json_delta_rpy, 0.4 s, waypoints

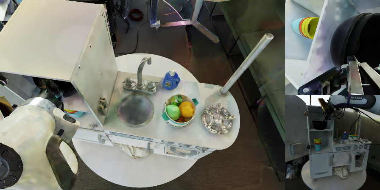R 741 252 700, 70 16 -70, 68 16 72, 3. Camera 479 -10 1210, 45 0 -89, 0 -100 0

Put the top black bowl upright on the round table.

{"arm": {"position": {"x": -9.7, "y": -0.9, "z": 14.0}, "rotation": {"roll": 0.1, "pitch": 0.7, "yaw": 0.1}, "grip": 0.00}}
